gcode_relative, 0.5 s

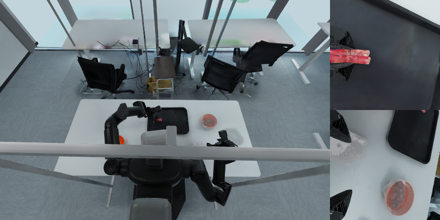R 270 -444 184, 52 22 -83, 37 -93 -2, 92. L 530 25 44, 12 -42 -90, -96 -26 0, 25. Camera -140 -47 1351, 52 0 -85, 2 -100 1

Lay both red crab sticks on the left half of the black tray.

T2 G91 G1 X-0.2 Y0.2 Z-19.0 A-0.1 B0.3 C0.1 S17.8
